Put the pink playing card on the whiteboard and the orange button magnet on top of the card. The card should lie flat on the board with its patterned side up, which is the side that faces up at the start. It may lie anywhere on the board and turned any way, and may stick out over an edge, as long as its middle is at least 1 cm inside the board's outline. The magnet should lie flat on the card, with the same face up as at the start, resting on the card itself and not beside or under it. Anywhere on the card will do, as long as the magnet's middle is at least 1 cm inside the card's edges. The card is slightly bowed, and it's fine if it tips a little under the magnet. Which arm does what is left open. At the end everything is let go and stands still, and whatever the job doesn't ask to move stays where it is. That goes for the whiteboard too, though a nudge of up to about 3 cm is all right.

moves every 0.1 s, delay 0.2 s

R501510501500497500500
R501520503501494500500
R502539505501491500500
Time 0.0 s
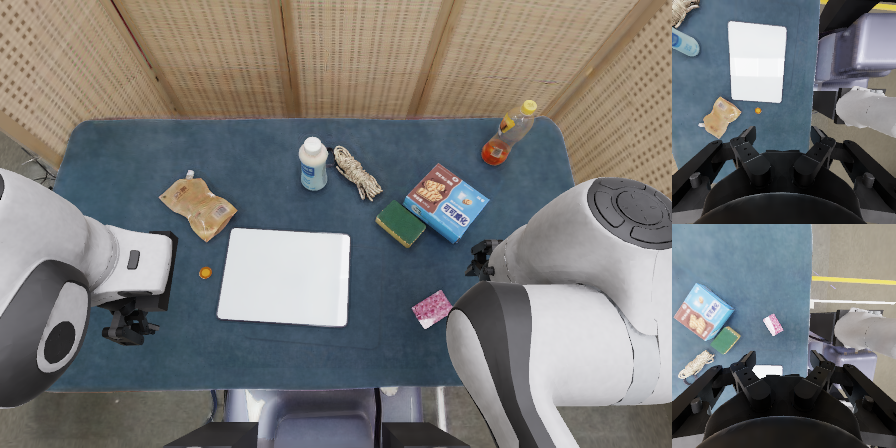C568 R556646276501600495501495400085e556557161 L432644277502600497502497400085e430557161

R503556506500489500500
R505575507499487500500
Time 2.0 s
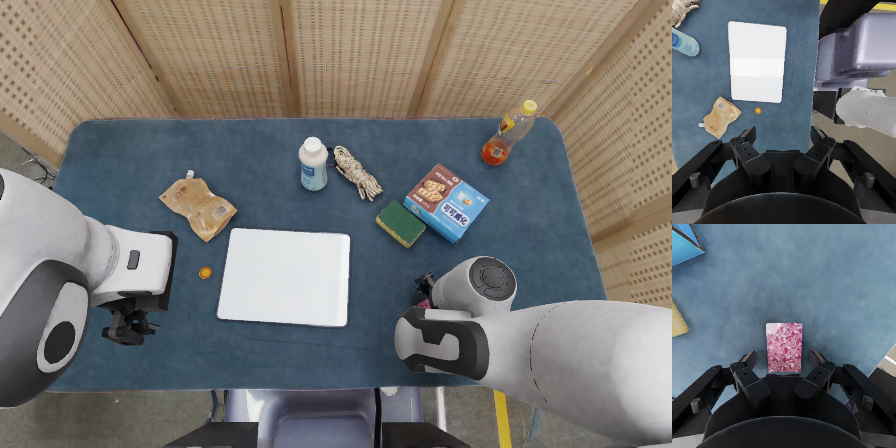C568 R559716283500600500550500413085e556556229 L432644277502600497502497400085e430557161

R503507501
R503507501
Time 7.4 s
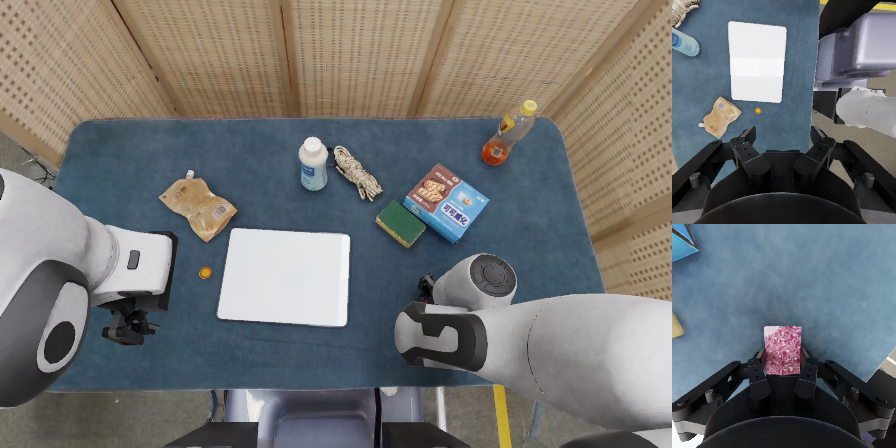C568 R559717283500600498550499413052e556557230 L432644277502600497502497400085e430557161

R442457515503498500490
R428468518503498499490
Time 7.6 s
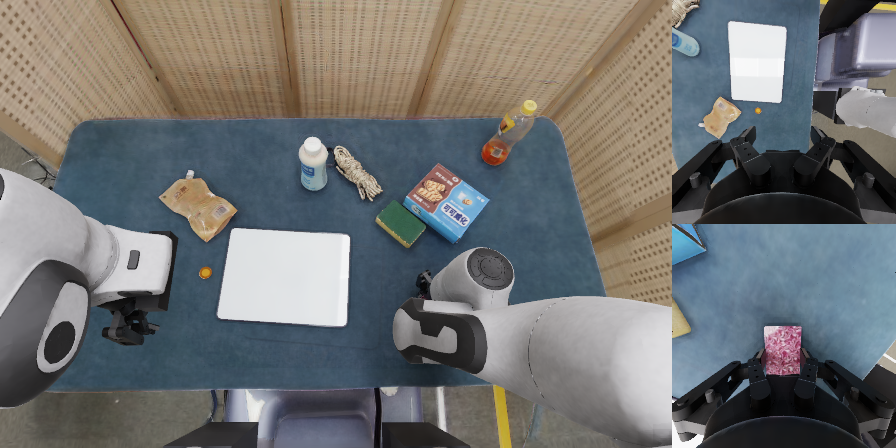C568 R556714285500600497549498413052e555556227 L432644277502600497502497400085e430557161

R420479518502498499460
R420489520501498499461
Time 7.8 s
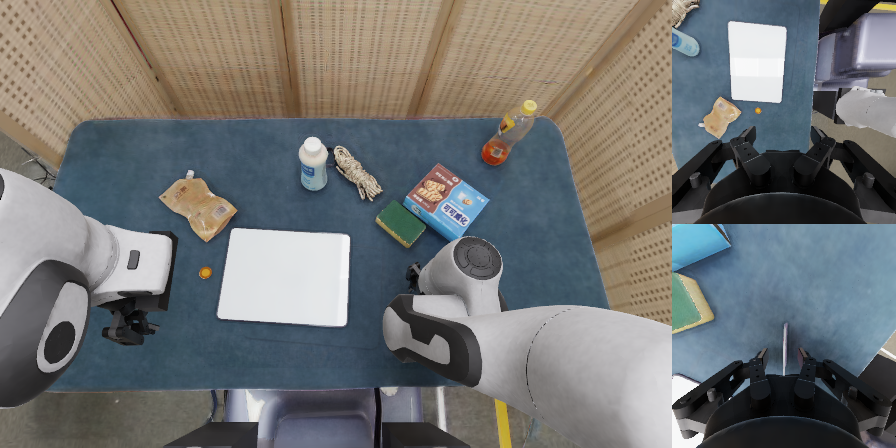C568 R548708288499600498549499413043e553554223 L432644277502600497502497400085e430557161

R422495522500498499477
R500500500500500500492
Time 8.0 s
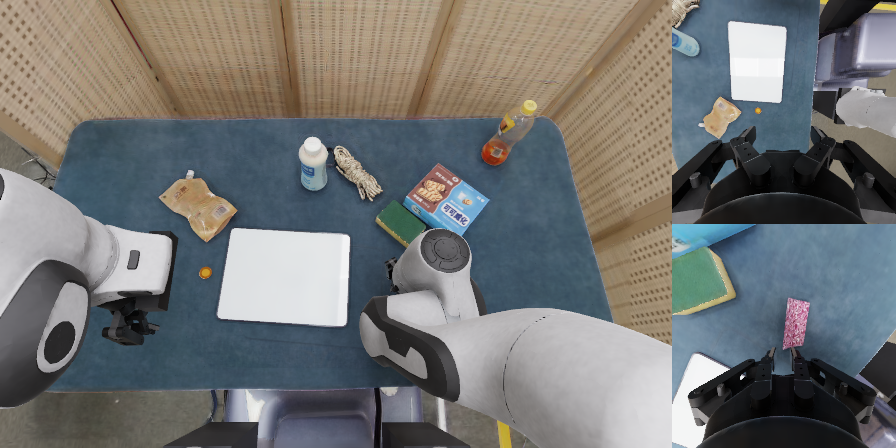C568 R534705290499600500550500413015e551554221 L432644277502600497502497400085e430557161

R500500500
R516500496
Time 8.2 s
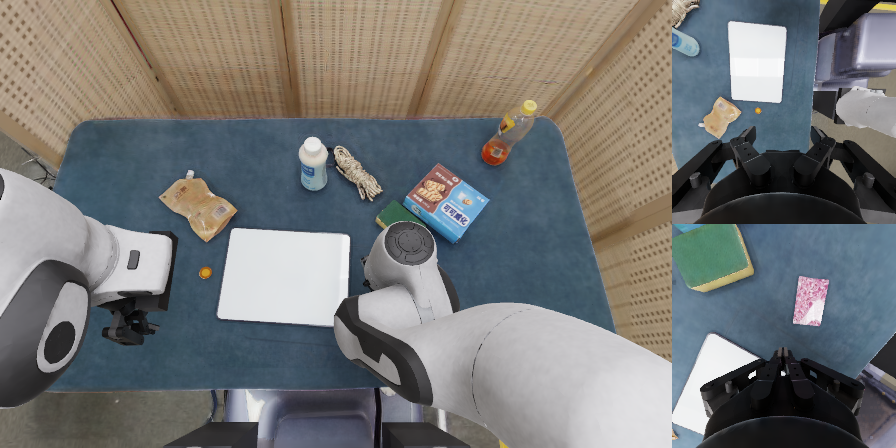C568 R523704293499600500550500413001e548554222 L432644277502600497502497400085e430557161

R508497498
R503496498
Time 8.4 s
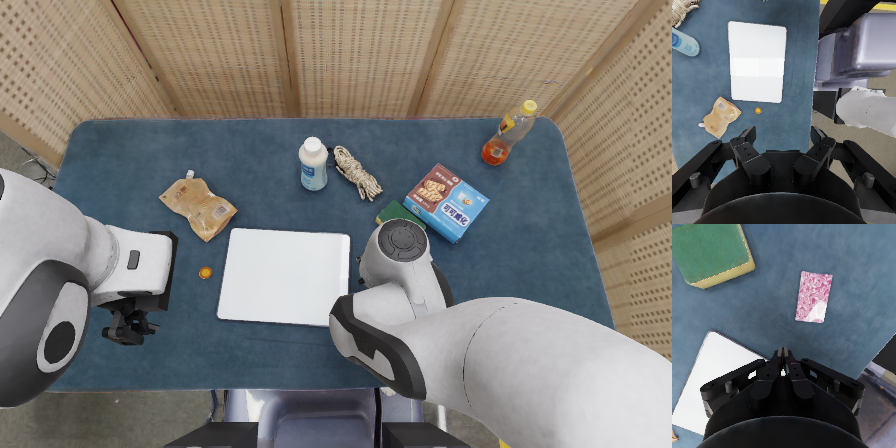C568 R523705293499600499549499413001e548555223 L432644277502600497502497400085e430557161

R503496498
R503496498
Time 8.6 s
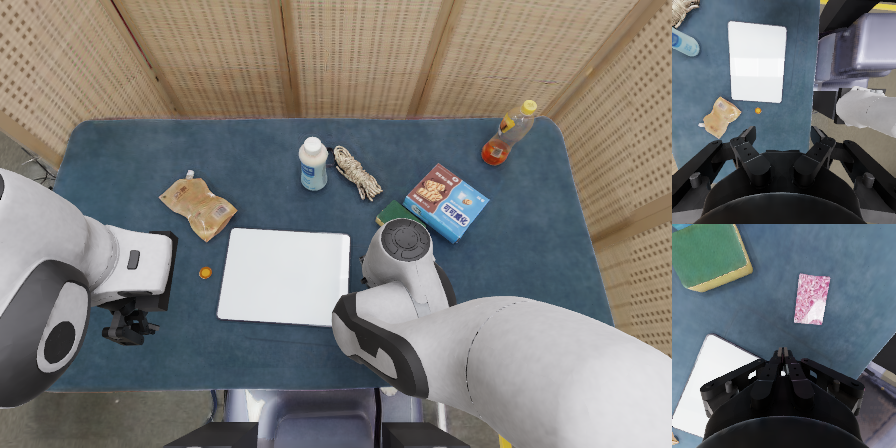C568 R524705293499600499548499412001e548555223 L432644277502600497502497400085e430557161

R510497498502498500540
R518499497502499500540
R534502497502500500540
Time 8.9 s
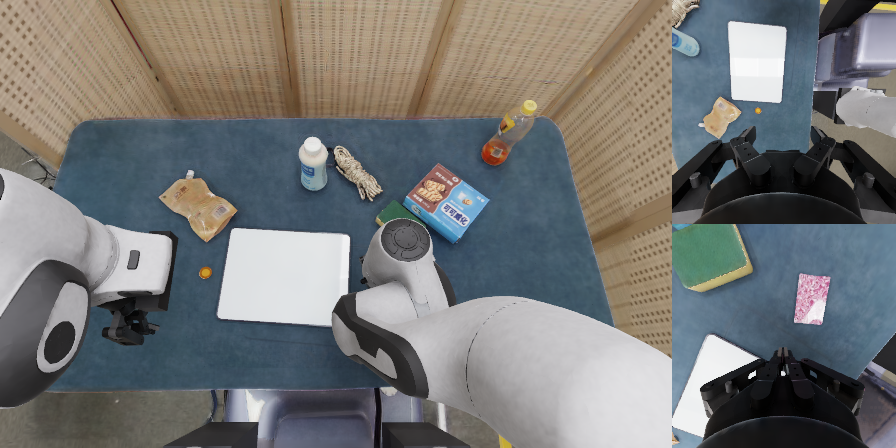C568 R524705293499600499548499412002e548555223 L432644277502600497502497400085e430557161

R547505497502501500540
R557509496502501500540
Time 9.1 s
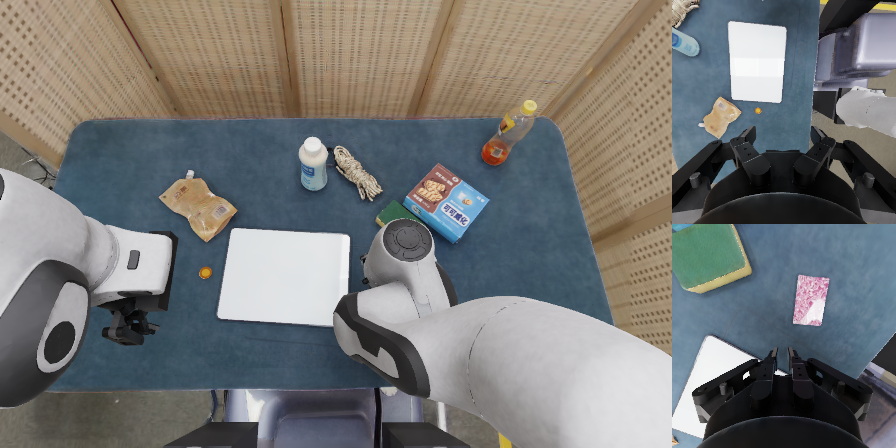C568 R526705292499600498548499412022e548555223 L432644277502600497502497400085e430557161

R560512496502502500540
R552515496502502500532
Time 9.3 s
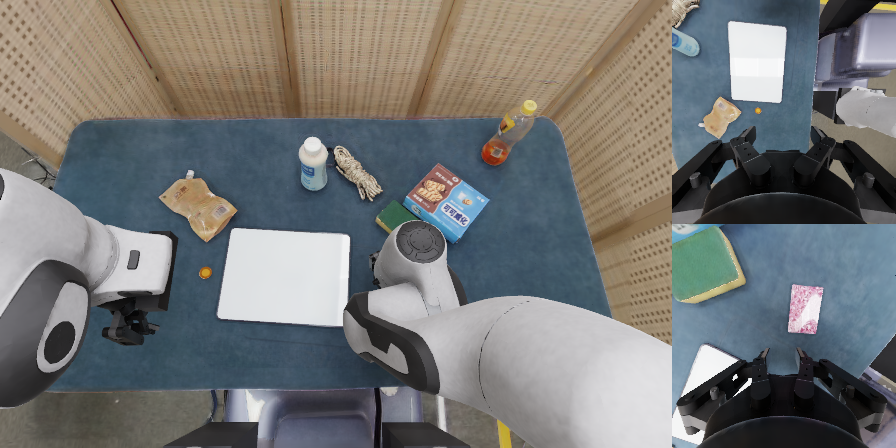C568 R532706292499600498547499412047e550555224 L432644277502600497502497400085e430557161

R542518497502502500520
R526521498502502500507
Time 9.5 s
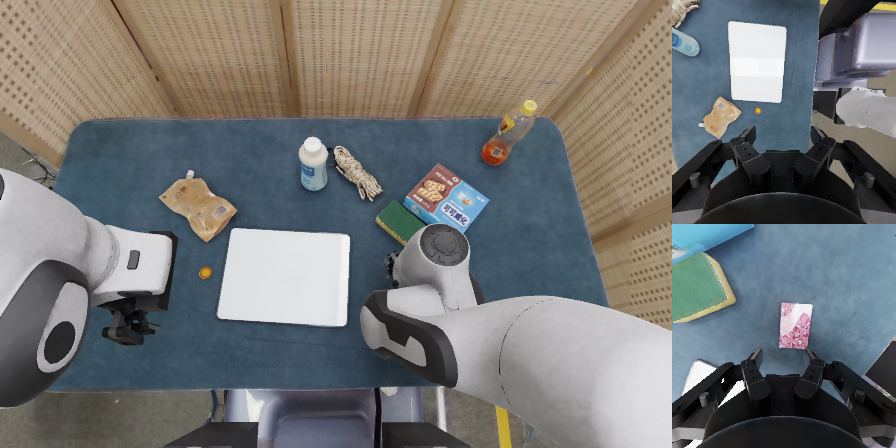C568 R541708292500600499546499411071e552555224 L432644277502600497502497400085e430557161

R515522499
R507520500501501500500
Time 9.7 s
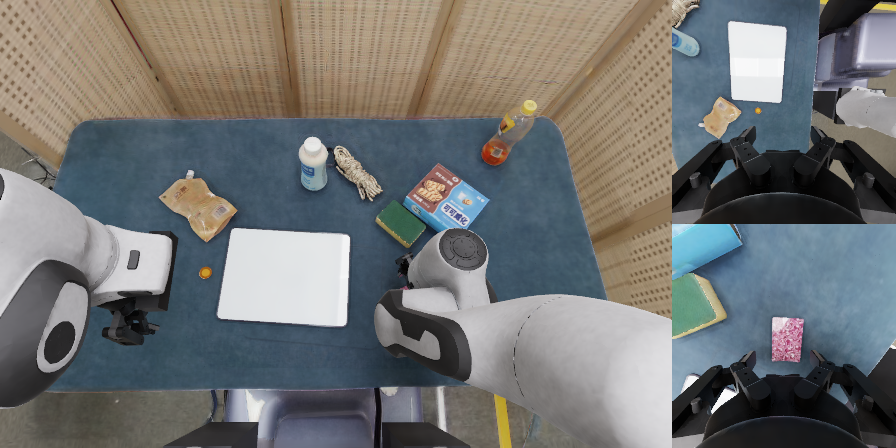C568 R547710291500600499544500410085e553555226 L432644277502600497502497400085e430557161

R504517501501501500500
R503512502
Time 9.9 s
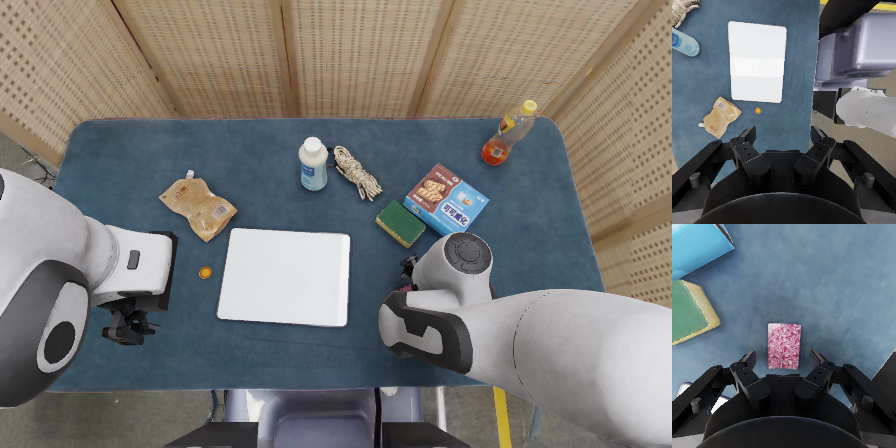C568 R549713291500600500543500410085e554556229 L432644277502600497502497400085e430557161

R503509504
R503505505
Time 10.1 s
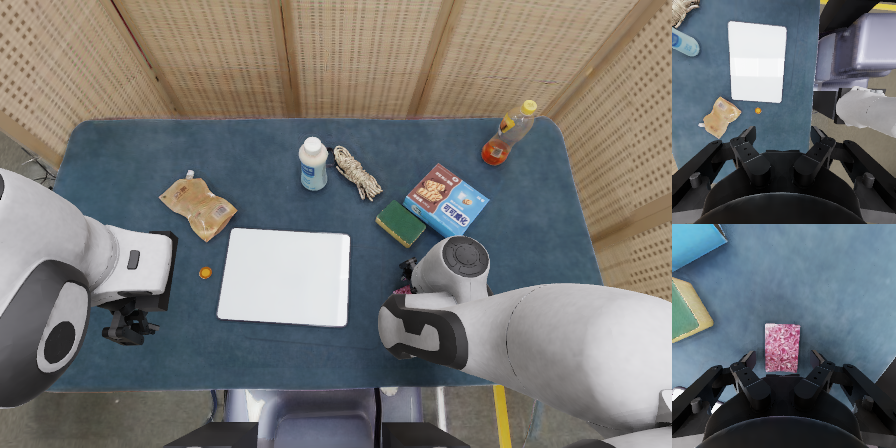C568 R549715290500600499543499410085e553558231 L432644277502600497502497400085e430557161

R503503506
R503502506
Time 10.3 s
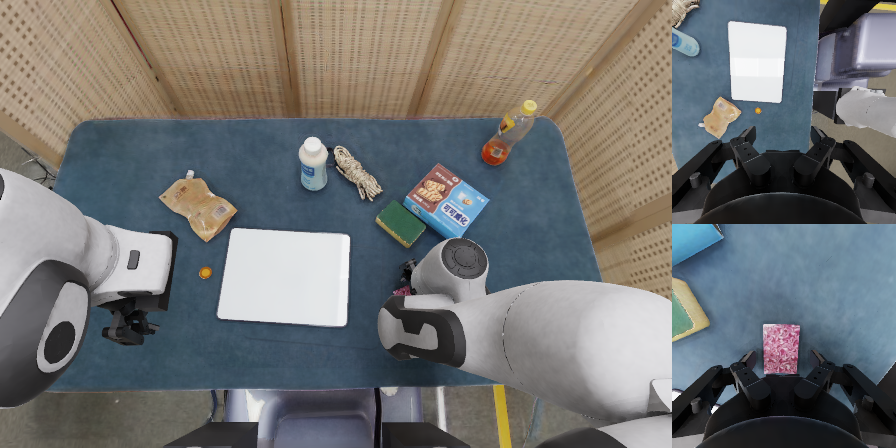C568 R549716290500600499543499410085e553558232 L432644277502600497502497400085e430557161

R503501505
R503501505
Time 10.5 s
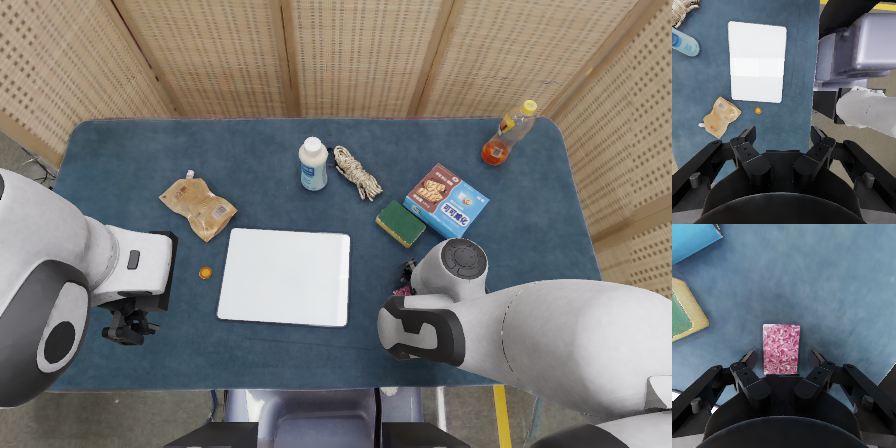C568 R549716290500600499543499410085e553558233 L432644277502600497502497400085e430557161

R503502505
R502502504
R501502503
R501502501
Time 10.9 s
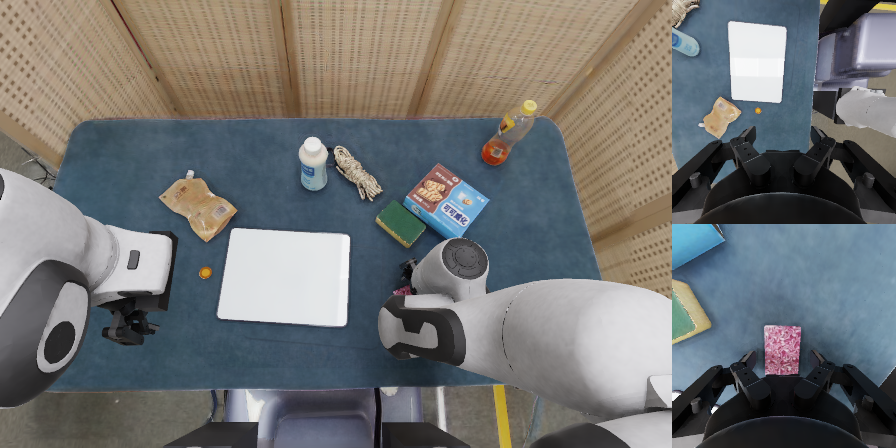C568 R550716291500600500543500410085e553558233 L432644277502600497502497400085e430557161

R500501501
hold
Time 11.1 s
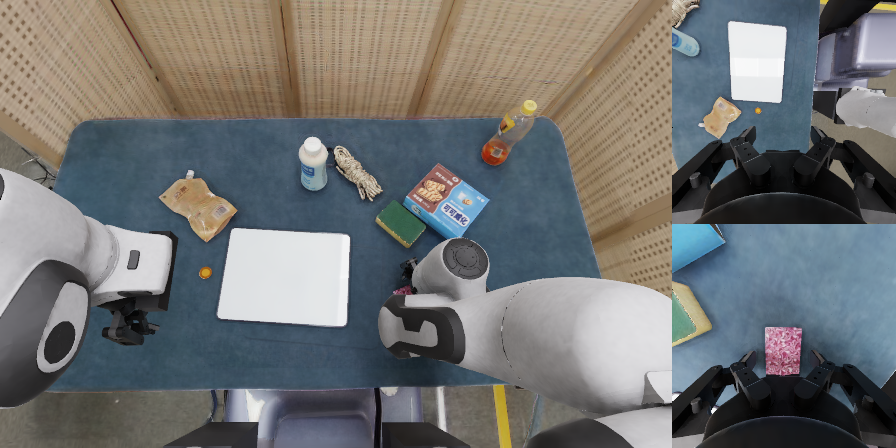C568 R550717291500600501542500409085e553559233 L432644277502600497502497400085e430557161

hold
hold
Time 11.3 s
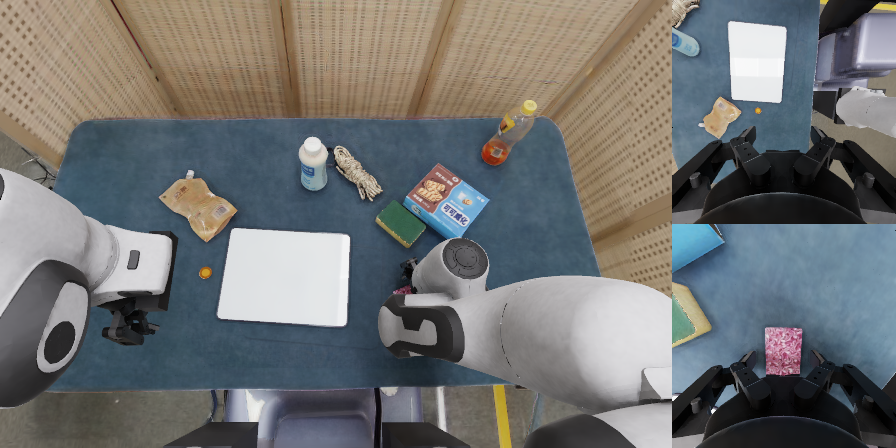C568 R550717291500600501542500409085e553559234 L432644277502600497502497400085e430557161

hold
R500502499
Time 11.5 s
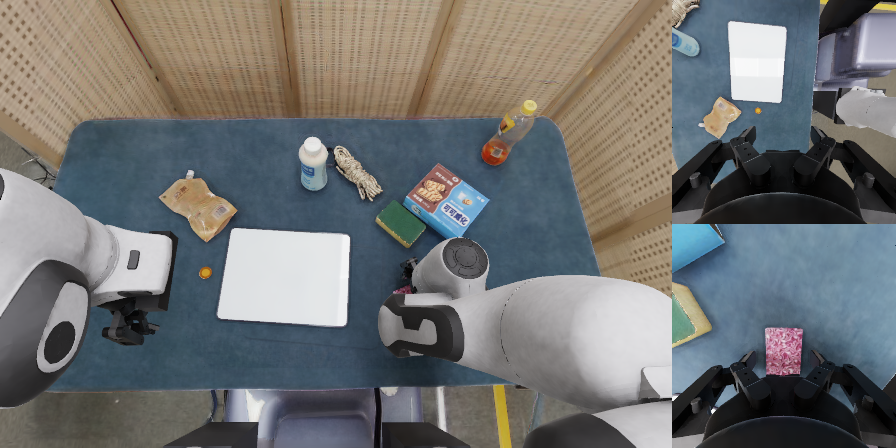C568 R550717291500600501542501409085e553559234 L432644277502600497502497400085e430557161

R500505499
R500505499
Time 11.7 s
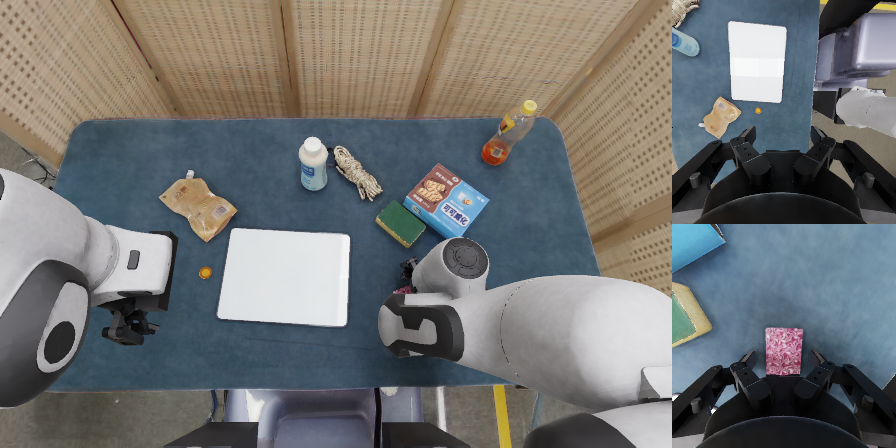C568 R550717291500600501542501409085e553559234 L432644277502600497502497400085e430557161

R500505499
R500503499
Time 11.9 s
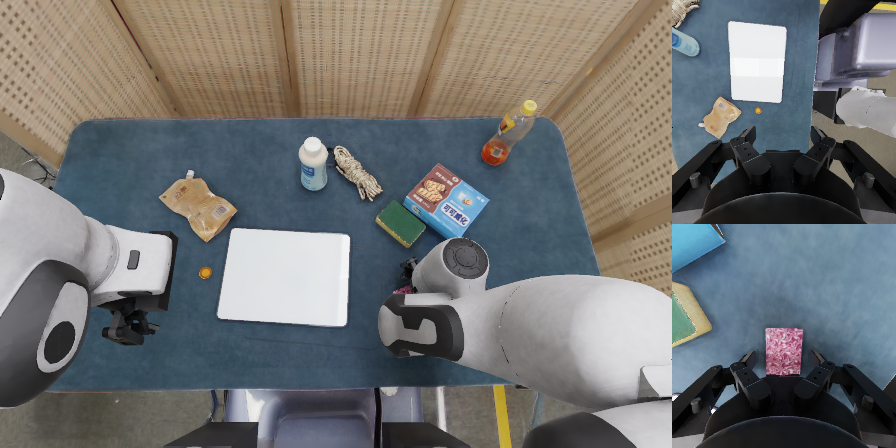C568 R550717291500600501542501409085e553559234 L432644277502600497502497400085e430557161

hold
R499501501500500500460
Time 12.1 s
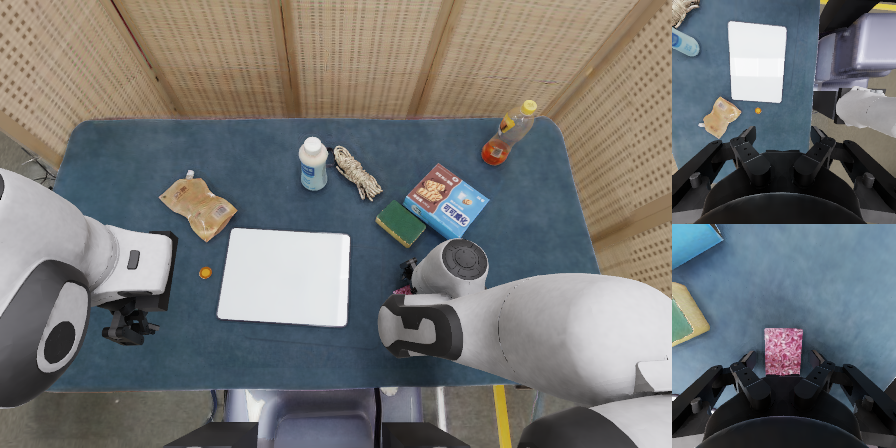C568 R550718291500600501542501409085e553559235 L432644277502600497502497400085e430557161

R499500501500500500460
R499500501500500500460
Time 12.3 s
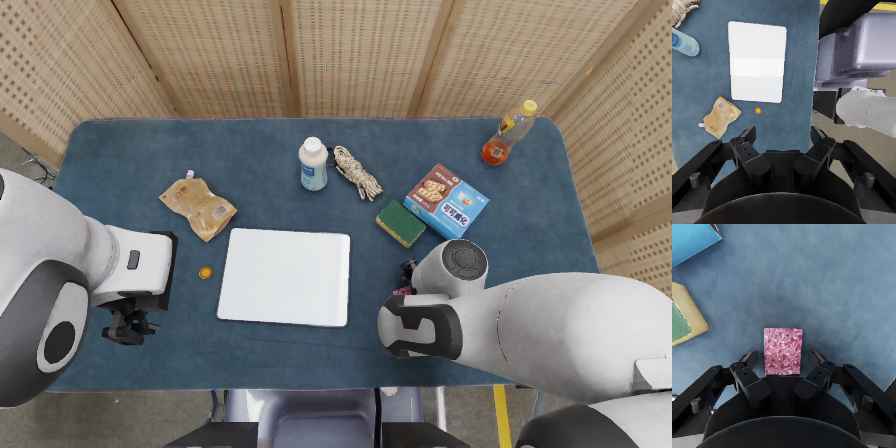C568 R550718291500600501542500409083e553560235 L432644277502600497502497400085e430557161

R499501501501500500460
R501503495499501500460
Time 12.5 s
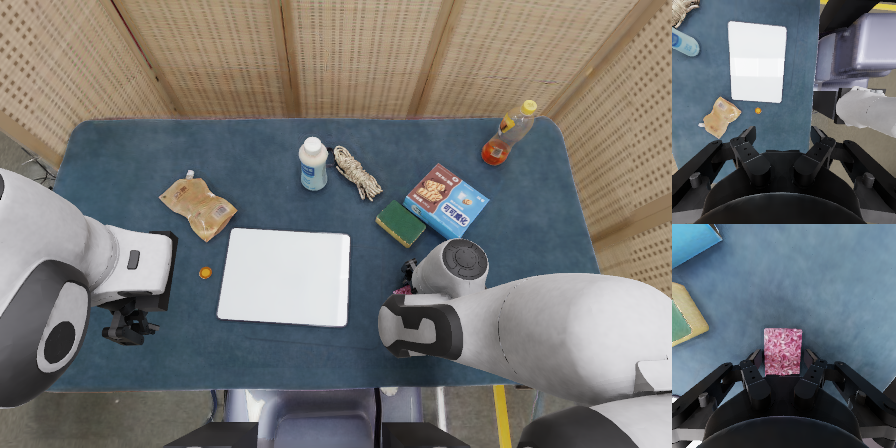C568 R550718292500600501543501410060e553559235 L432644277502600497502497400085e430557161

R501505494499501500460
R501505494499501500460
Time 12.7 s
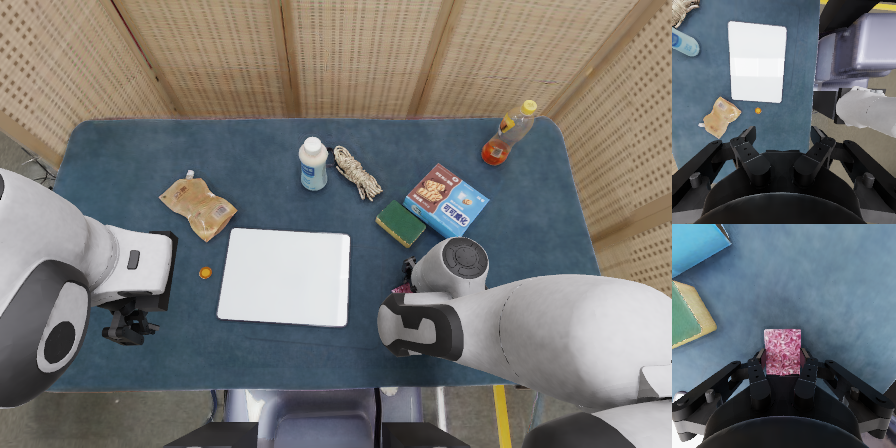C568 R549717293500600502543502410052e553559234 L432644277502600497502497400085e430557161

R501505494499500500460
R501505494
